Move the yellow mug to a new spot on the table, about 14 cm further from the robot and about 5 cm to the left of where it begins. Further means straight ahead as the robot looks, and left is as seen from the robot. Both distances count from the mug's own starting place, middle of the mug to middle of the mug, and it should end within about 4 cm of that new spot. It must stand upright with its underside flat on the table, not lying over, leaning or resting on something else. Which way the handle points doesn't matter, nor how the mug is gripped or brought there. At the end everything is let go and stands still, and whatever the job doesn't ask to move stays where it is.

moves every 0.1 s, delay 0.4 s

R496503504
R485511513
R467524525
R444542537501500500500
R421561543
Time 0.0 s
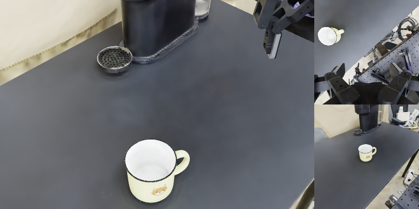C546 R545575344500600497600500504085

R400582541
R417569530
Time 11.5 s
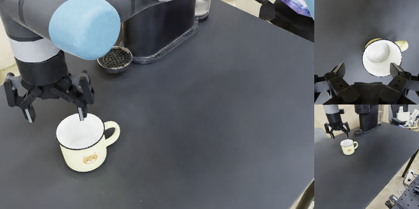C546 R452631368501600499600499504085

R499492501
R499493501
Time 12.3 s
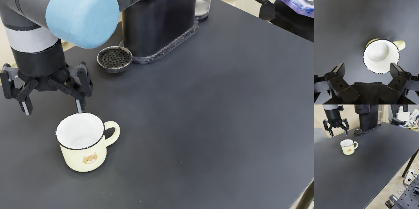C546 R451627368501600499600500504085

hold
hold
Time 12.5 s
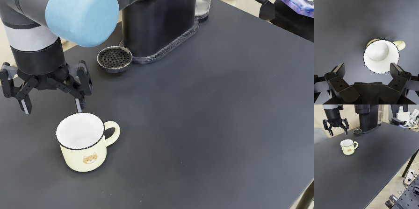C546 R451627368500600500600500504085

hold
hold
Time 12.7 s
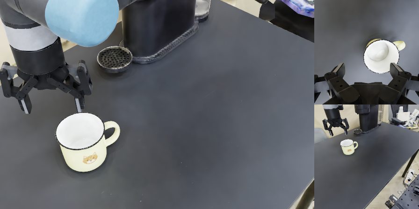C546 R451627368500600500600500504085

hold
hold
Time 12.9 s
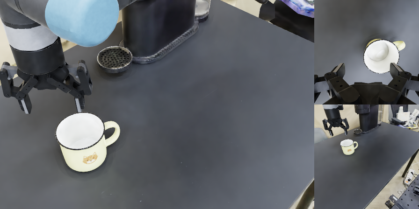C546 R451627368500600500600500504085

hold
hold
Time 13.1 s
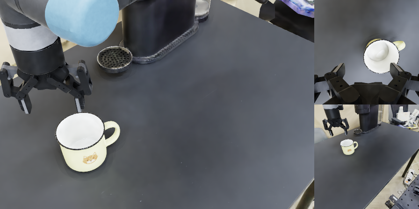C546 R451627368500600500600500504085

hold
hold
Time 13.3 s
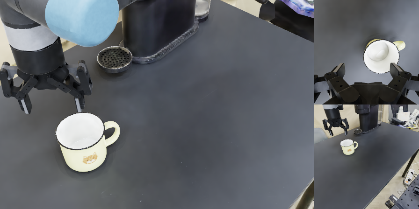C546 R451627368500600500600500504085

hold
hold
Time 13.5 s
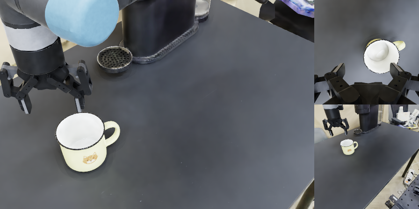C546 R451627368500600500600500504085

hold
hold
